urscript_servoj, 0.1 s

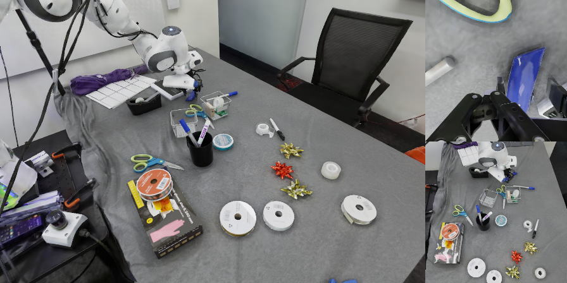R joints 12 54 1 -89 19 159 -44, 733 179 22, 24 19 -95, -62 78 0, 54. Camera 264 -721 618, 40 62 -67, 82 -57 -5
servoj([0.2059, 0.9487, 0.0231, -1.5609, 0.3309, 2.7781, -0.7742])
rq_move(99)

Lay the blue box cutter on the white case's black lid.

servoj([0.2076, 0.9556, 0.0215, -1.5506, 0.3294, 2.7772, -0.7662])
rq_move(98)
